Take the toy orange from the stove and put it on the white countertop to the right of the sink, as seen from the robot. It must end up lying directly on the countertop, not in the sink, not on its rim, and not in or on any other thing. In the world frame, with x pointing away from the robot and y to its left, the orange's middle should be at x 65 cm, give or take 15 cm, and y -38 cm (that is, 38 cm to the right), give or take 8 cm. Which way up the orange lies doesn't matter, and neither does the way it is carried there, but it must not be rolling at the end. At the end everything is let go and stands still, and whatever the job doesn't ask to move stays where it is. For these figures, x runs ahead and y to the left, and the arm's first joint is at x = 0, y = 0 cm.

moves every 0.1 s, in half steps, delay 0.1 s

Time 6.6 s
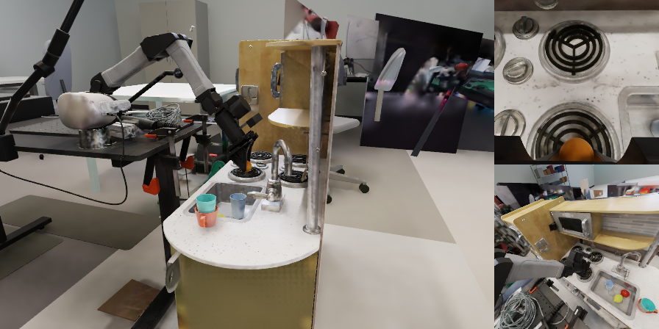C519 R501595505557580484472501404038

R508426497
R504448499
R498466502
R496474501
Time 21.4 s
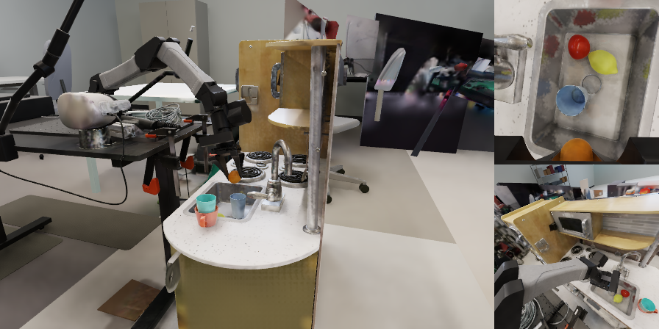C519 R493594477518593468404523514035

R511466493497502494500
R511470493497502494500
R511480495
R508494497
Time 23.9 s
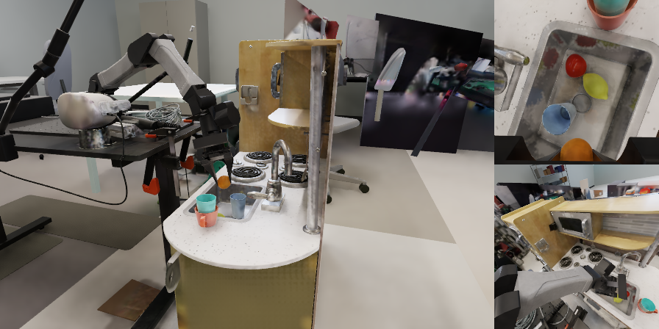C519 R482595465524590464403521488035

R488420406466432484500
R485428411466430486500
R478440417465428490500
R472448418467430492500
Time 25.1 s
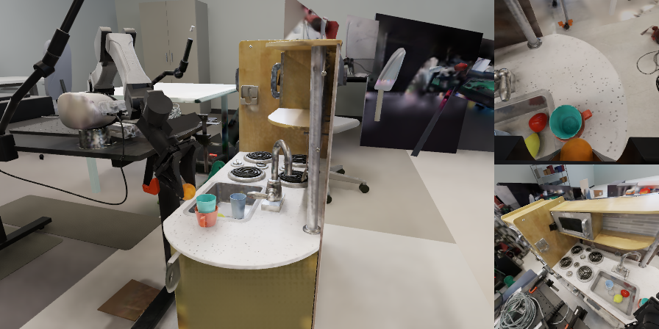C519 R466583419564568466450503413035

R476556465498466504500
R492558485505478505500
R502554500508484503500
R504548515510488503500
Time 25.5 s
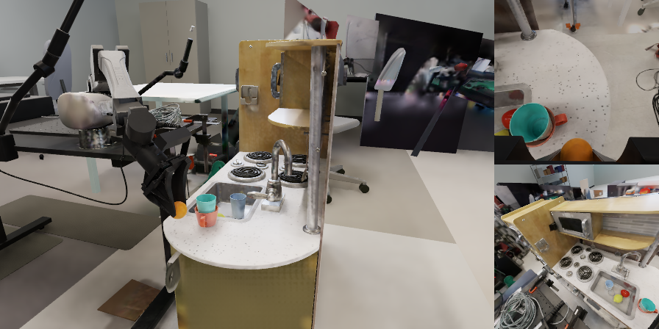C519 R464591411567567469459499409035

R499544520510490503500
R499536522510492503500
R498530520508492501500
R500522518506494501500
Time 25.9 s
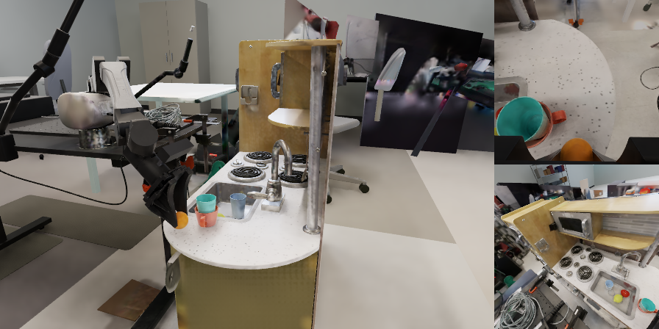C519 R463597412567569471460500408035

R500516516506494501500
R502512514504494499500
R500510512504494499500
R502510512504494499500
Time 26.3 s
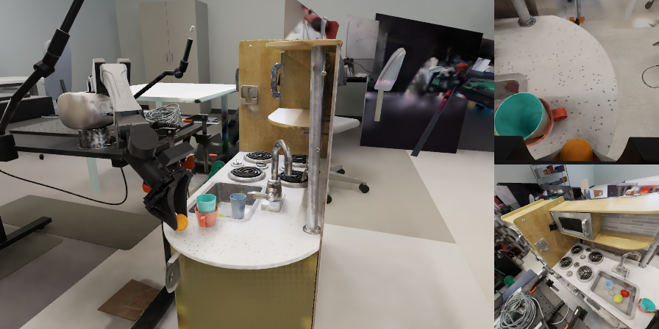C519 R463598412567569472461501408035

R502508512504494499500
R502508512504494500500
R501506510
R499506510
R497506508
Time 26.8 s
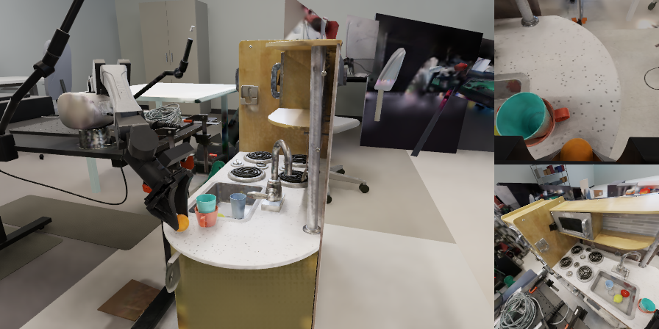C519 R464598413568569473463501407035

R497506508
R497504506
R498504504
R498506504
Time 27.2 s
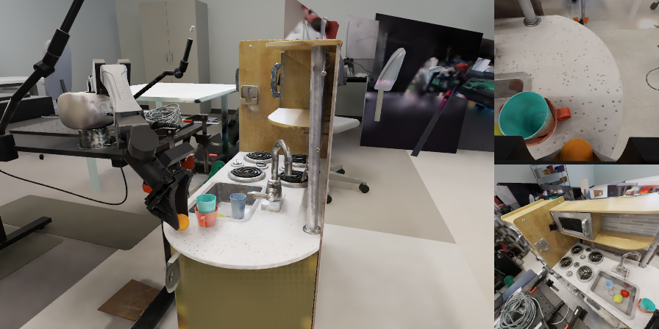C519 R464598413568569474463502407035

R498504504
R498504502
R498504502
R498504502
R498504502
R498504502
R498504502
R498504502
R498504502
R498504502
R498504502
R498504502
R498504502
R498504502500500500521
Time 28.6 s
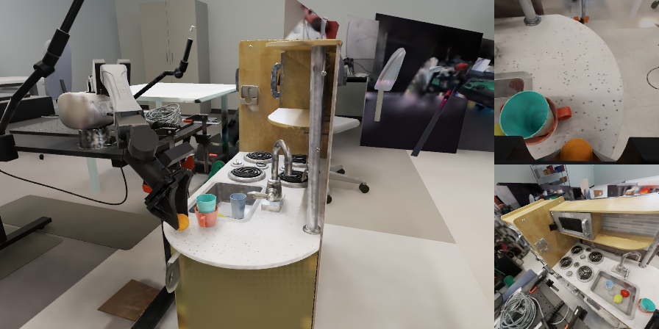C519 R464598413568569475463502407035

R496504501502500500521
R498502500500500500514
R505488493
R507486489
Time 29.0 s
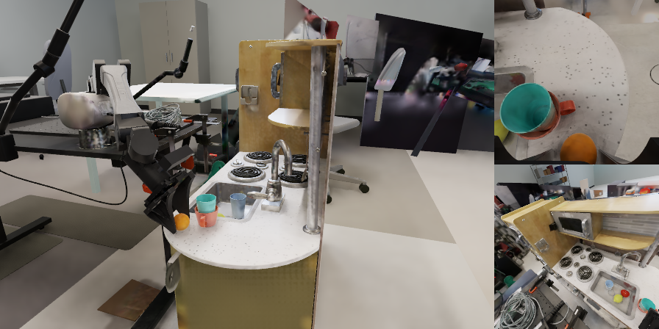C519 R463601415567571476463503407057

R505486489
R505488489
R499472492
R492456497
R479426503
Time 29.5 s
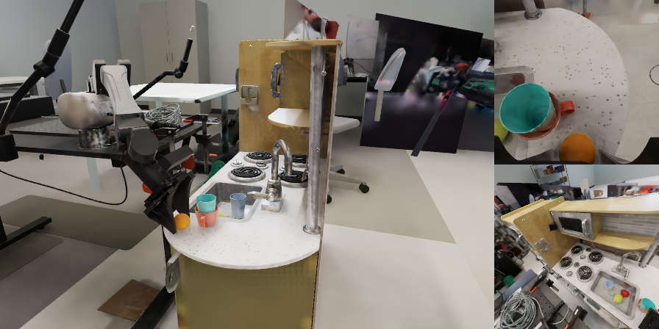C519 R463601415567570476464503407057

R471392504
R473356493495502495500
R481324475489502493500
R492348471489500493500
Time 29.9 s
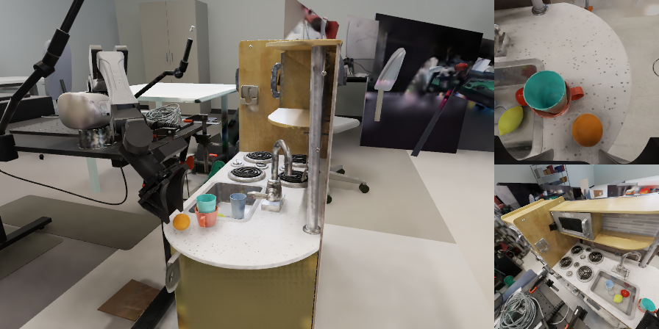C519 R457591419565572477462505408057

R499392478491498493500
R499444494
R495476505
R495480505
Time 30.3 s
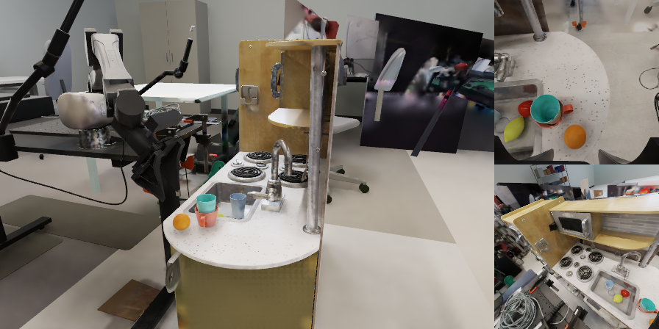C519 R458580416567570474462501408057

R496478503
R498478502
R498476498
R500474496
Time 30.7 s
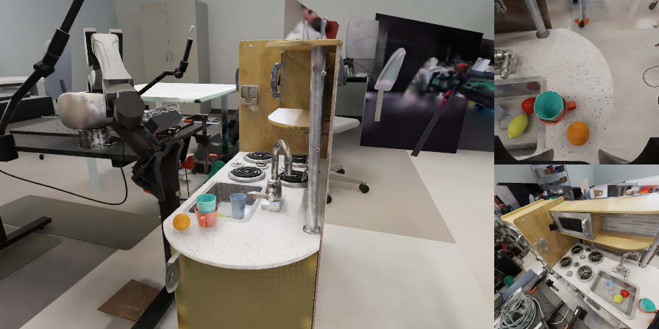C519 R457581417567570476463503407057

R501476494
R503482494
R502492496
hold
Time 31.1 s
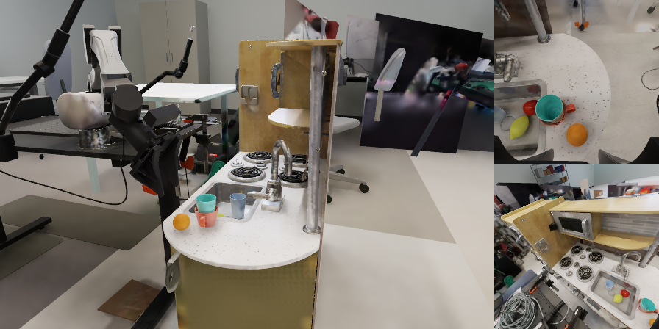C519 R457577416568569475463502407057

R500506500
R500506500
R500506500
R500506500
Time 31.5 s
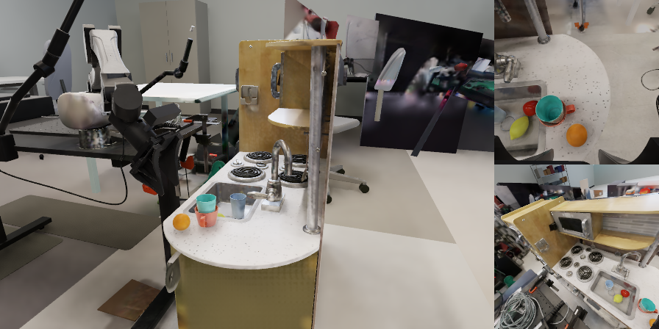C519 R457577416568569475463502407057

R500506500
R500506500
R500506500
R500506500
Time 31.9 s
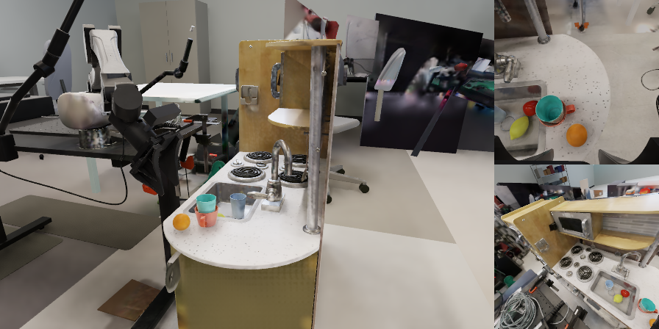C519 R457577416568569475463502407057

R500506500
R500506500
R500506500
R500506500
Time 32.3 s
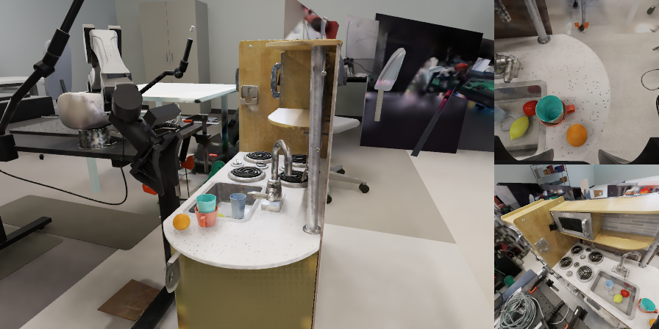C519 R457577416568569475463502407057

R500506500
R500506500
R500506500
R500506500
R500504500
R500506500
R500504500
R500504500
R500504500
R500504500
done
